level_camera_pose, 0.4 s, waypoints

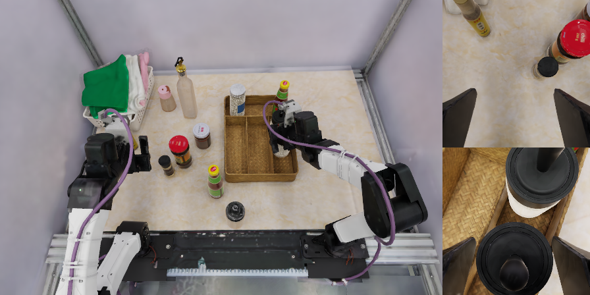R 187 866 535, -29 61 74, 93 0 37, 85. L -290 722 394, 0 58 82, 100 1 0, 88. Camera 952, -3 87 50, 100 4 0
R547717384471561574593500537085 L428681348500558582600501500088

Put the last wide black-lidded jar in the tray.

R545696381468561573592500540086
